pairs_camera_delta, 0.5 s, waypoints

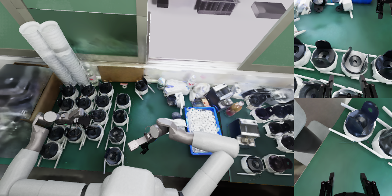R -48 319 948, -43 61 67, -46 -78 41, 56. L -338 163 972, 77 22 60, 11 87 -47, 55. Camera 1172, 2 -48 -88

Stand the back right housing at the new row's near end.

R: position x=+3 y=+0 z=-1 rotation rx=-0.2 ry=+0.0 rz=+0.6 grip=+1 | L: position x=+0 y=+0 z=+0 rotation rx=+0.1 ry=+0.0 rz=-0.1 grip=+1
